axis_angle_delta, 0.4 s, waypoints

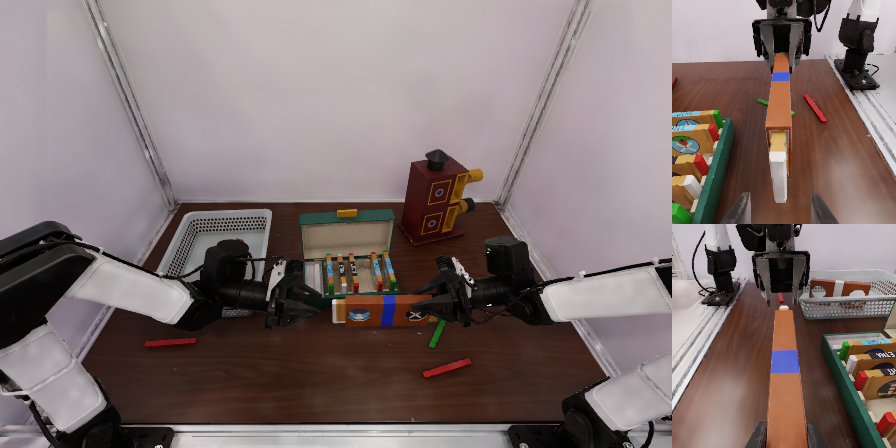R 216 -153 138, 0 98 -21, 100 0 0, 21. L 212 52 135, 1 -97 -24, -100 0 -2, 36. Camera -176 10 659, 77 0 -63, 0 -100 0

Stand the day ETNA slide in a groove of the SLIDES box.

right position: -0.1 -0.1 0.0; rotation: -0.11 0.93 0.35 0.7; gripper: 0.0
left position: 0.4 -0.9 -0.3; rotation: 0.56 0.77 0.31 1.8; gripper: 3.6
